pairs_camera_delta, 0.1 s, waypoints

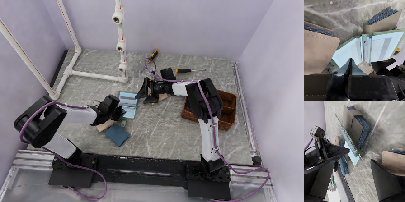R -58 -13 1007, -89 16 43, 45 28 85, 81. L -155 58 1002, 14 -9 99, 24 -96 -12, 0. Camera 910, 2 -52 -85

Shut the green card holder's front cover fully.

R: position x=-4 y=-27 z=-18 rotation rx=-3.5 ry=-2.9 rz=+6.0 grip=+7 | L: position x=+0 y=+0 z=+0 rotation rx=-0.1 ry=+0.0 rz=-0.4
